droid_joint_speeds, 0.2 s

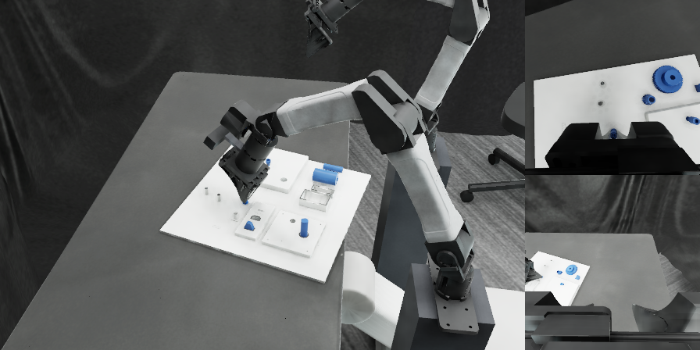R joints -28 75 76 -47 -22 -19, 318 -360 228, 74 4 -67, 2 -100 -4, 74. L joints -25 123 94 -32 0 0, 439 41 26, 43 -20 -88, -42 -91 0, 11. Camera 287 999 829, 9 -79 -61, -99 -12 0

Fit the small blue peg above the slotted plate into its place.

[0.00, 0.00, 0.00, 0.00, 0.00, 0.00, 0.00, 0.01, -0.21, 0.14, -0.12, -0.01, -0.02, 1.00]
